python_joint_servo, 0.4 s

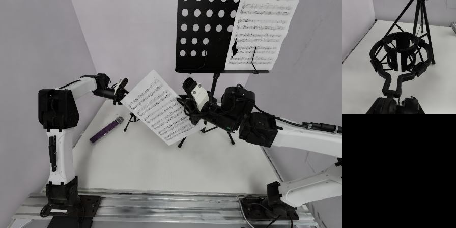R joints 66 74 66 6 17 -23, 223 -22 405, 66 75 -4, -70 59 -41, 8. L joints -1 126 113 -58 69 67, 469 234 226, 10 -93 -36, -99 -12 3, 35. Camera -169 14 676, 76 -1 -66, 1 -100 2
right.servo_j([1.156, 1.288, 1.151, 0.110, 0.302, -0.410])
right.gripper.move(0.008)
left.servo_j([-0.017, 2.191, 1.979, -1.006, 1.196, 1.167])
left.gripper.move(0.035)

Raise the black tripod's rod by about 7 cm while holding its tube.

right.servo_j([1.095, 1.250, 1.281, 0.172, 0.171, -0.451])
right.gripper.move(0.000)
left.servo_j([-0.017, 2.191, 1.980, -1.006, 1.197, 1.167])
left.gripper.move(0.000)
